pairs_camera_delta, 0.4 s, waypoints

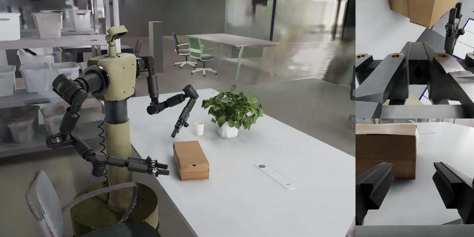R -59 266 1672, 96 19 21, 14 33 -93, 50. L -24 100 2001, -41 73 -55, 11 -56 -82, 0. Camera 895, 0 -94 -34

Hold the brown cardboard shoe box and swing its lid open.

R: position x=+25 y=+22 z=+13 rotation rx=+0.5 ry=-0.3 rz=+0.2 grip=-26 | L: position x=+0 y=+0 z=+0 rotation rx=+0.0 ry=-0.1 rz=+0.0
